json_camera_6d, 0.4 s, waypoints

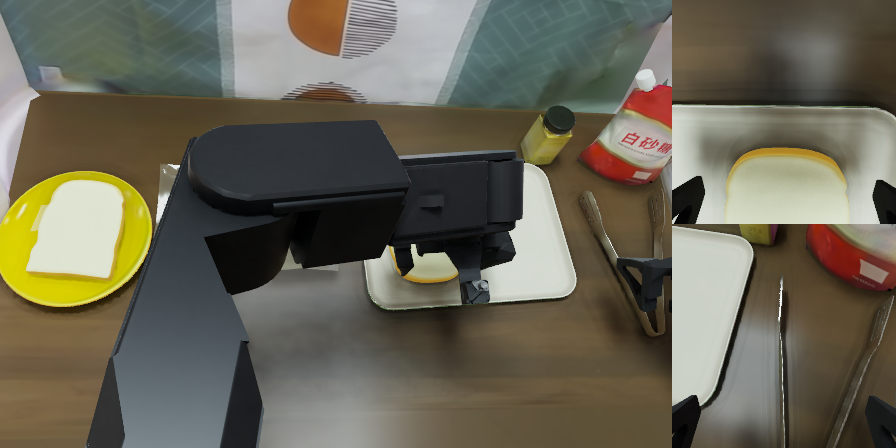R 426 44 752, -24 -30 92, 96 -22 18, 99. L 140 55 756, -6 58 81, -99 5 -11, 99. Camera 760, 8 -42 -90
{"right": {"position": [0.426, 0.044, 0.752], "rotation": [-0.143, -0.928, -0.343, 0.959, -0.215, 0.183], "gripper": 0.099}, "left": {"position": [0.140, 0.055, 0.756], "rotation": [0.107, 0.811, -0.575, -0.993, 0.055, -0.108], "gripper": 0.099}}

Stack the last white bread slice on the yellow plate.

{"right": {"position": [0.426, 0.044, 0.752], "rotation": [-0.144, -0.928, -0.343, 0.959, -0.216, 0.182], "gripper": 0.100}, "left": {"position": [0.136, 0.071, 0.791], "rotation": [0.133, 0.809, -0.572, -0.989, 0.073, -0.126], "gripper": 0.100}}
